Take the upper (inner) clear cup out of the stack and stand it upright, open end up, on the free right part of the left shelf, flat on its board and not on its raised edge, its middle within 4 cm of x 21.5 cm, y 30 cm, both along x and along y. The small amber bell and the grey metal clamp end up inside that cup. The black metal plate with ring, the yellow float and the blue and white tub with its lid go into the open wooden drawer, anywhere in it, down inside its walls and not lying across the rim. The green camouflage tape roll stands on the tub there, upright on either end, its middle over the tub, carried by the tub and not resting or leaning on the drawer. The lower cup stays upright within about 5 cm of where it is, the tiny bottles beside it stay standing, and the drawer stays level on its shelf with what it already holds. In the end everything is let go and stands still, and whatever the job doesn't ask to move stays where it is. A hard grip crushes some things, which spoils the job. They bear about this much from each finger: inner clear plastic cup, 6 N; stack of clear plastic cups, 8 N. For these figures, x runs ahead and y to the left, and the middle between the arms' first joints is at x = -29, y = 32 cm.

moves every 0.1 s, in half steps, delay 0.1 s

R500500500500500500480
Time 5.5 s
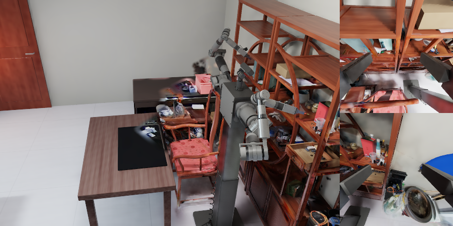C531 R699725634593535515525473407080e629749563 L681726879578562509513497401080e605731930

R500500498500502500480
R500500498500502500493
hold
hold
hold
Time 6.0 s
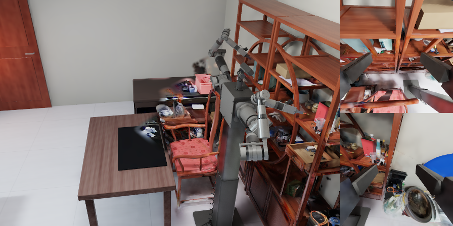C531 R699725634593535515525473407061e629748563 L681726879578562509513497401080e605731930

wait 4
R502496500e500496502
R506490503500504500500e495484505
R511484508502508500500e488464512
R518478513502512502500e483446518
R527472520502514502500e483424528
R535466532500514502500e488408537
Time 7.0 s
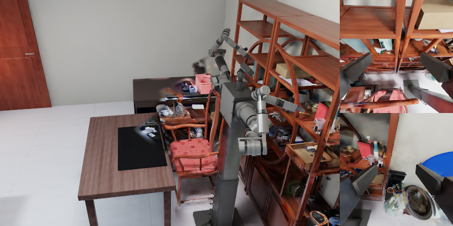C531 R702721636593535509518475405061e627739566 L681726879578562509513497401080e605731930

R544466545497514504500e498392548
R555468563497512504500e513378559
R564476581495508503500e529374571
R573486603493504505500e549368585
R579502626493500507500e572370598
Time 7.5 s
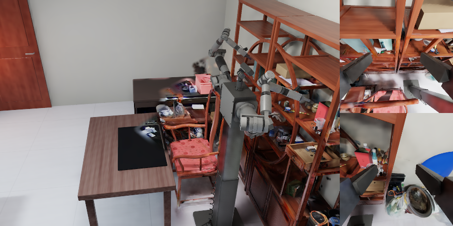C531 R716712652594535499508476403061e630712580 L681726879578562509513497401080e605731930

R584524647493494509500e594378610
R580548662494488511500e613398617
R571572679496482515500e630416626
R556596687499478520500e638440629
R537618692503474523500e645464632
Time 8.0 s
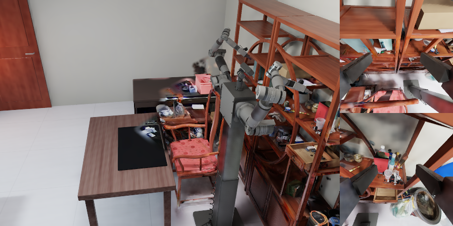C531 R735721693590543507519476405061e656686609 L681726879578562509513497401080e605731930

R513630686504474525500e642486629
R490636679506474529500e636508629
R469636671507474531500e628524623
R452628652509476532500e612538611
R441614628509478530500e594544596
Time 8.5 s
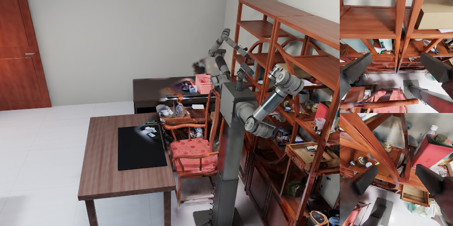C531 R735752740574560531544491411061e689684641 L681726879578562509513497401080e605731930

R437596607508482528500e576546581
R440578586506486523500e560542568
R452556561505488517500e541534549
R470532534504494511500e524520526
R490512511e509508509
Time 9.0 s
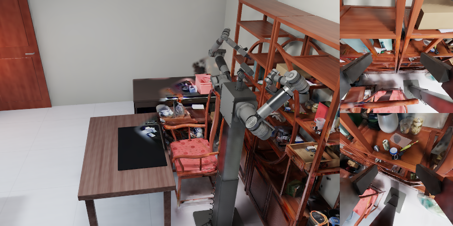C531 R721771764555570545556508418061e706693658 L681726879578562509513497401080e605731930

R498504502
hold
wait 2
R507502507e511510506
R525514524498498502500e537534522
R544534541495500505500e566570541
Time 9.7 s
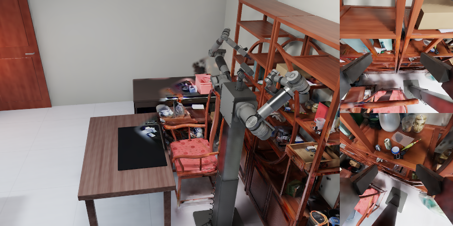C531 R722773766555571545557509418061e709698661 L681726879578562509513497401080e605731930

R561556552494502511500e584602556
R564578555494504515500e588626560
R562598546491508517500e580640561
R549606536489508517500e560636556
R534594526492506515500e542614543
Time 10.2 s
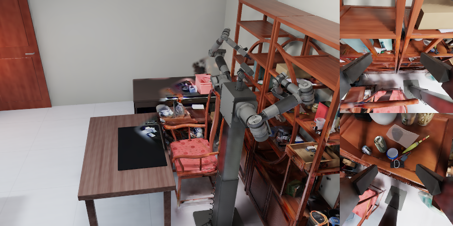C531 R739789777551578538552507415061e728723673 L681726879578562509513497401080e605731930

R514562512494504511500e522572526
R503528505497502506500e508530511
R497508504
hold
hold
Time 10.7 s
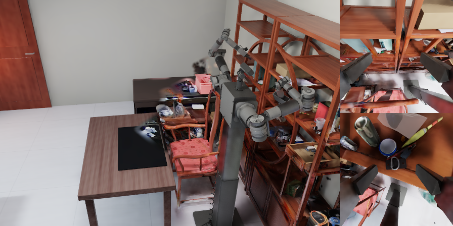C531 R743800780547582533550507413061e733737679 L681726879578562509513497401080e605731930

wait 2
R511516510498496500500e501510506
R530546525492490497500e503528519
R532554525493492495500e503532523
R512532514e502520514
R502508502
hold
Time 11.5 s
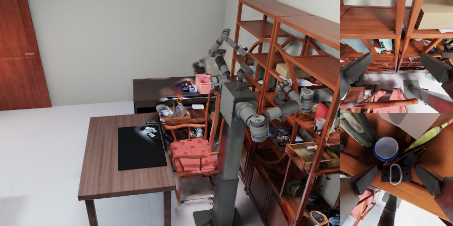C531 R748807784547582533554503416061e733742682 L681726879578562509513497401080e605731930

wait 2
R498502500
R500504500
R500502500500500500494
R500500500500500500494
R500500500500500500487
R500500500500500500487
R500500500500500500487
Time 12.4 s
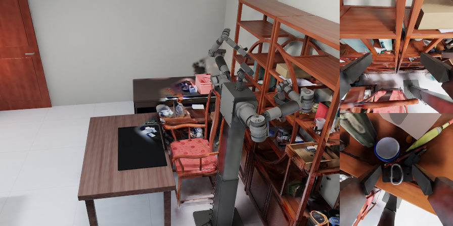C531 R748807784547582533554503416047e733742682 L681726879578562509513497401080e605731930

R500500500500500500487
R500500500500500500487
R500500500500500500494
R500500500500500500494
R500488500500500500494
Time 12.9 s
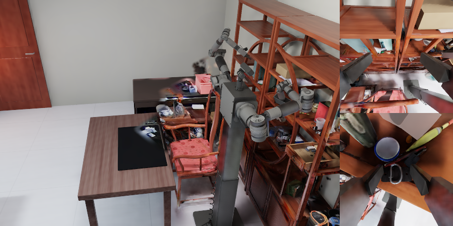C531 R748807784547582533554503416043e733742682 L681726879578562509513497401080e605731930

R500476500500500500504
R500482500
R496480497
R493476495
R496484497
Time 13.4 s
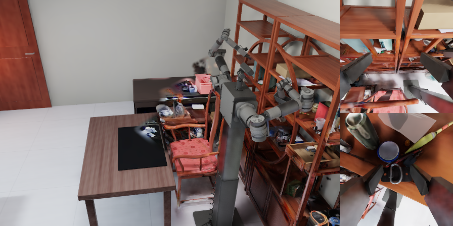C531 R747803784547582533554503416043e732740682 L681726879578562509513497401080e605731930

R496484497
R493476495
R495482495
R500494500
hold
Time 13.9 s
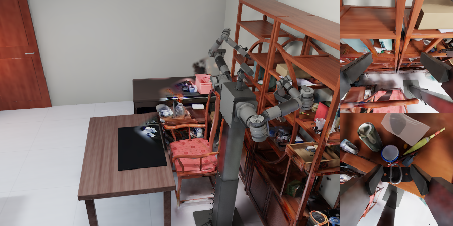C531 R746799783547582533554503416043e732737681 L681726879578562509513497401080e605731930

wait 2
R495500495e499494496
R483500479499498496500e498480486
R470500459499498492500e494462473
R461504437500498488500e490446460
R454512416498496488500e483436453
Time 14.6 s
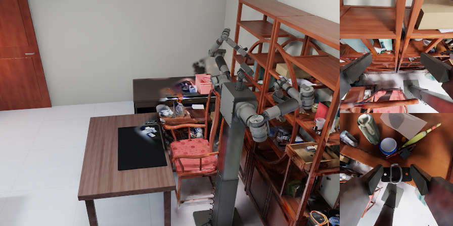C531 R741799777550580533555501416043e731731677 L681726879578562509513497401080e605731930

R453520400494498489500e479432450
R461524387493500491500e475434452
R466526393493500493500e475442454
R478520409493502495500e477456466
R485512443e485472477
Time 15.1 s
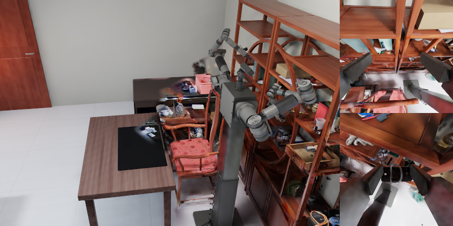C531 R729806751555578530555493417043e726717666 L681726879578562509513497401080e605731930

R497502477e493490491
R501500494
hold
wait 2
R511514480498506500500e498498498
R536546427494516499500e499496482
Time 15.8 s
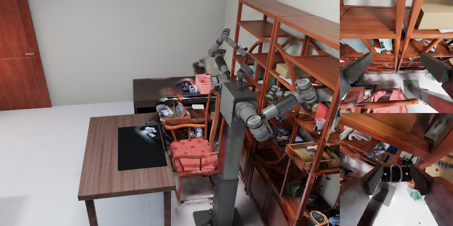C531 R728807745556578528554491416043e724713662 L681726879578562509513497401080e605731930

R555574367488526498500e500492462
R557584331486532500500e499492453
R544574335486530500500e497492457
R526546383490520500500e497494469
R507516453496508499500e498496486
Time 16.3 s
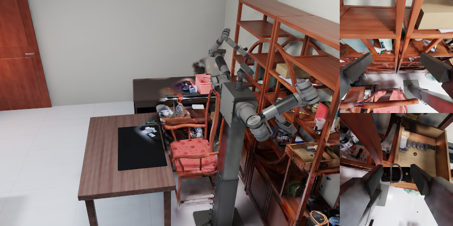C531 R740825711560579507533483407041e724712654 L681726879578562509513497401080e605731930

R502502490500502500504
hold
R502500500500500500504
hold
R500500500500500500504
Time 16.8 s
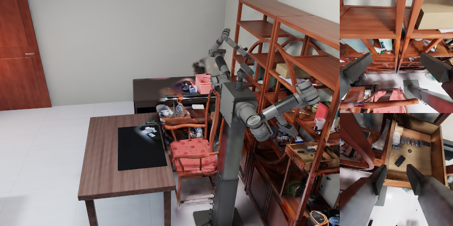C531 R741826707561579505531482407031e724711652 L681726879578562509513497401080e605731930

hold
R500500500500500500504
hold
R500500500500500500504
hold
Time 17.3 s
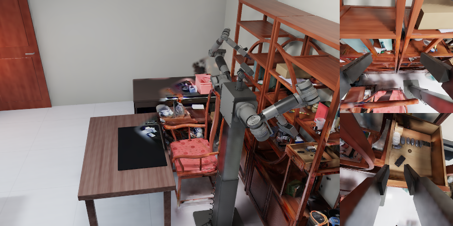C531 R741826707561579505531482407021e724711652 L681726879578562509513497401080e605731930

R500500500500500500504
hold
R500500500500500500504
hold
R500500500500500500504
